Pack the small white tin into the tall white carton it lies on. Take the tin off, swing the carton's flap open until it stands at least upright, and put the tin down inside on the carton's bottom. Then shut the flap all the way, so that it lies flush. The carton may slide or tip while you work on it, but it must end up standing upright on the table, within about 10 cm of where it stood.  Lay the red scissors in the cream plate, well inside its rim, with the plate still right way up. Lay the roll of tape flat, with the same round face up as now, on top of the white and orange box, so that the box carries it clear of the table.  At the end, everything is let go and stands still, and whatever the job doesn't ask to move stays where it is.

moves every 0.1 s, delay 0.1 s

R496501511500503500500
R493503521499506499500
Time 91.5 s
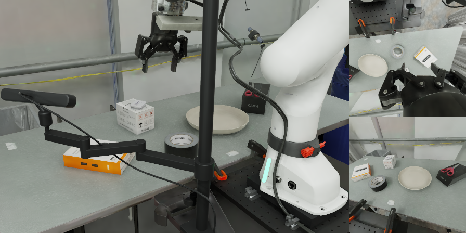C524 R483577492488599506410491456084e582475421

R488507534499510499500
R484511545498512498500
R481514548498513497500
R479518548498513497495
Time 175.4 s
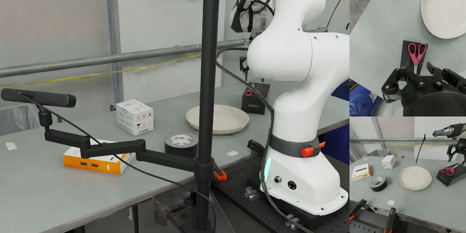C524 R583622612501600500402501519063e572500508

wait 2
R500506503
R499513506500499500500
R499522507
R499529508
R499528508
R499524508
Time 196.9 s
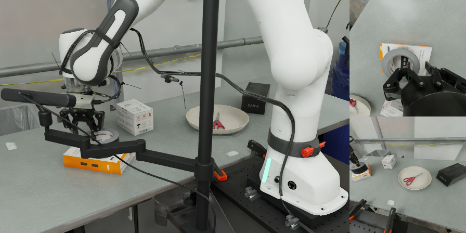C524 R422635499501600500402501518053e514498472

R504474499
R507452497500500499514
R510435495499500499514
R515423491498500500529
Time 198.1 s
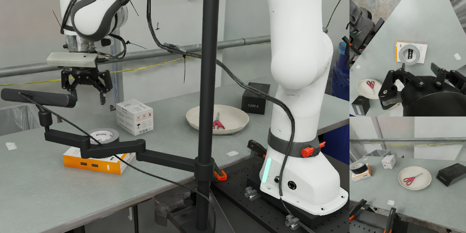C524 R429604497502600502402502519084e530482463

R495503499
R494502499
R494501500
R494500500
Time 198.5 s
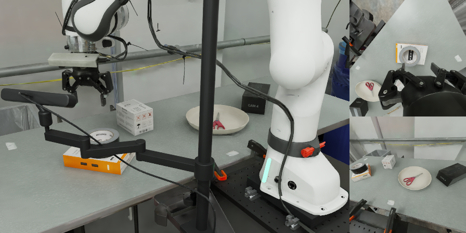C524 R429605497502600499402502518084e529483464

R495499501
R497499502
R498500501
hold
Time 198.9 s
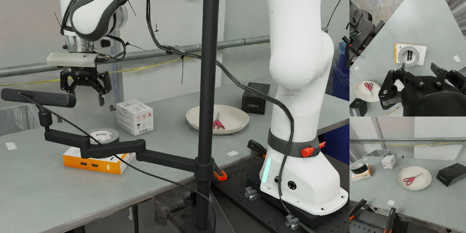C524 R428605497501600499402501518084e529483465

hold
hold
hold
hold
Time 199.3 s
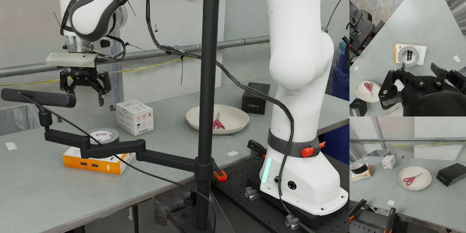C524 R428605497501600499402501518084e529483465

hold
hold
hold
hold
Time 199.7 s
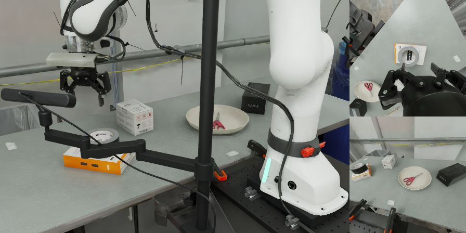C524 R428605497501600499402501518084e529483465

hold
hold
hold
hold
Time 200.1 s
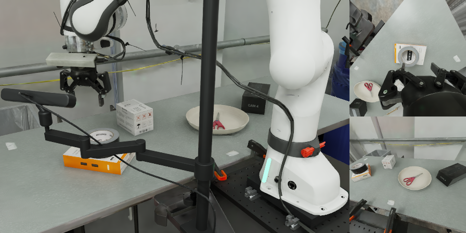C524 R428605497501600499402501518084e529483465

done
